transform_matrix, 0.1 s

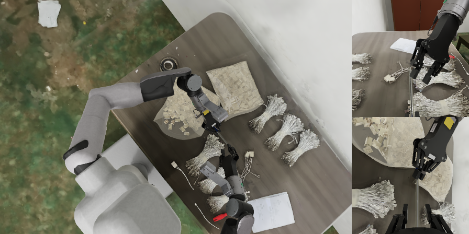R 399 -86 164, 50 55 -67, 75 11 65, 31. L 423 -8 134, 0 -87 -50, -100 0 0, 10. Camera 170 170 1222, 14 -2 -99, 78 -61 12
right matrix: -0.432 0.751 0.500 0.399 0.830 0.113 0.546 -0.086 0.353 0.651 -0.672 0.164; gripper: 0.031
left matrix: 0.001 -1.000 0.003 0.423 -0.500 -0.003 -0.866 -0.008 0.866 -0.001 -0.500 0.134; gripper: 0.010

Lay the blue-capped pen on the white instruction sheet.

right matrix: -0.423 0.755 0.501 0.416 0.827 0.096 0.554 -0.065 0.370 0.649 -0.665 0.144; gripper: 0.023
left matrix: 0.001 -1.000 0.005 0.424 -0.501 -0.005 -0.866 -0.007 0.866 -0.002 -0.501 0.135; gripper: 0.000
